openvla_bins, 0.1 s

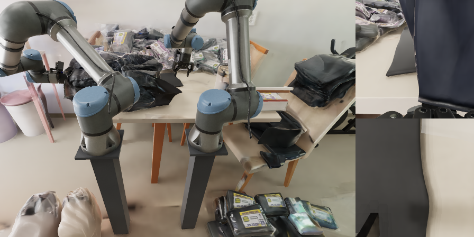R 25 -296 1296, -17 81 56, 93 -6 36, 88. L -570 -258 1180, 92 -5 39, 31 70 -64, 1. Camera 574, 7 -80 -60

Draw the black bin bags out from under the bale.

128 128 127 128 128 128 255 128 128 128 128 128 128 0
